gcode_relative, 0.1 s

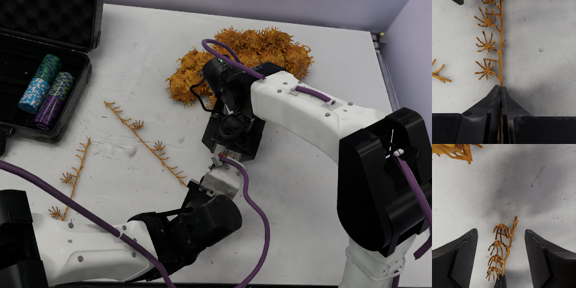R 353 -132 37, 23 -11 -97, -35 -94 3, 55. L 245 -90 26, 73 -40 -56, -48 -87 -1, 4. Camera 3 1 717, 47 -14 -87, -5 -99 13

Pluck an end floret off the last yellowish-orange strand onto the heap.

T1 G91 G1 X-0.4 Y-0.2 Z-0.4 A0.1 B0.2 C0.0 S39.6
T2 G91 G1 X0.0 Y0.0 Z0.0 A0.0 B0.0 C0.0 S0.0
